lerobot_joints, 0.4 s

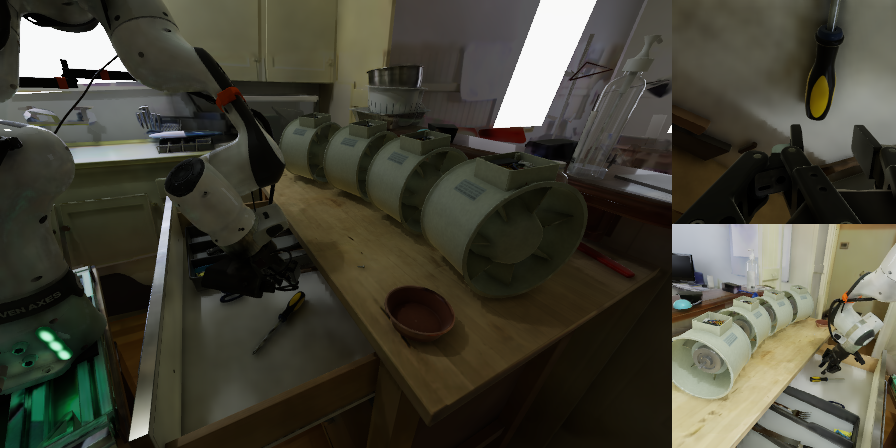R joints 57 30 -68 -154 123 144 -147, 405 -138 -103, 49 4 -87, -40 90 -19, 42. Camera 141 -597 321, 60 66 -45, 75 -66 3
{"j1.pos": 56.7, "j2.pos": 29.6, "j3.pos": -67.9, "j4.pos": -154.5, "j5.pos": 122.6, "j6.pos": 144.2, "j7.pos": -147.2, "grip.pos": 48}

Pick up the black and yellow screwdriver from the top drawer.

{"j1.pos": 50.0, "j2.pos": 39.1, "j3.pos": -59.4, "j4.pos": -151.1, "j5.pos": 129.0, "j6.pos": 138.1, "j7.pos": -147.7, "grip.pos": 47}
